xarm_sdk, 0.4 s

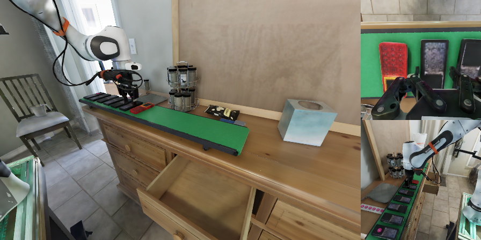R 534 107 66, 0 0 -100, -22 98 0, 63. Camera 250 -611 335, 59 66 -47, 73 -68 -4
arm.set_servo_cartesian([534.0, 107.2, 65.5, 179.9, -0.2, -167.2])
arm.set_gripper_position(613)

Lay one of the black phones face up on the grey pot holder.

arm.set_servo_cartesian([534.3, 106.9, 58.3, 179.9, -0.2, -167.2])
arm.set_gripper_position(610)
